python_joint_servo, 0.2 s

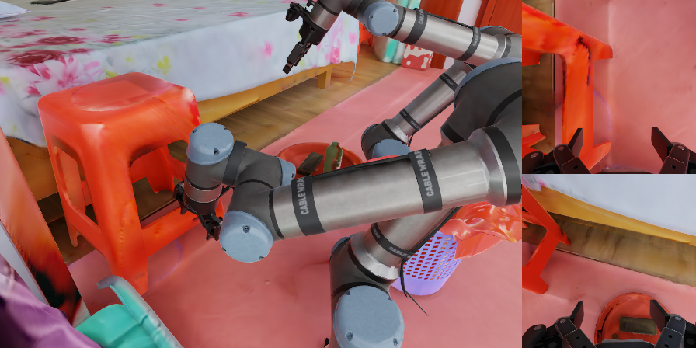R joints -73 -52 -113 -77 81 16, 370 -372 431, 50 -1 -87, -2 -100 0, 87. L joints -77 -69 -134 -51 73 119, 415 184 204, 33 -23 -92, -88 27 -38, 87. Camera 49 693 761, 30 -77 -56, -93 -37 0
right.servo_j([-1.269, -0.914, -1.964, -1.340, 1.415, 0.279])
right.gripper.move(0.087)
left.servo_j([-1.344, -1.197, -2.338, -0.889, 1.271, 2.076])
left.gripper.move(0.087)

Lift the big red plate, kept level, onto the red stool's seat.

right.servo_j([-1.280, -0.916, -1.969, -1.336, 1.420, 0.273])
left.servo_j([-1.345, -1.201, -2.338, -0.887, 1.272, 2.075])
